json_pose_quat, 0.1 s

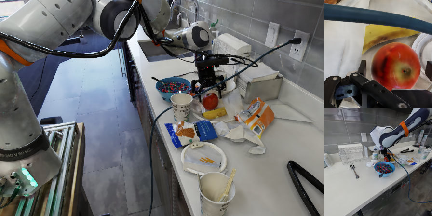R 675 226 41, 1 -51 -86, -99 12 -9, 88. Camera 300 -542 560, 16 82 -55, 97 -22 -5
{"arm": {"position": [0.675, 0.226, 0.041], "rotation": [0.166, 0.631, -0.730, 0.202], "gripper": 0.088}}

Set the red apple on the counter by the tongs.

{"arm": {"position": [0.676, 0.225, 0.040], "rotation": [0.156, 0.630, -0.729, 0.217]}}
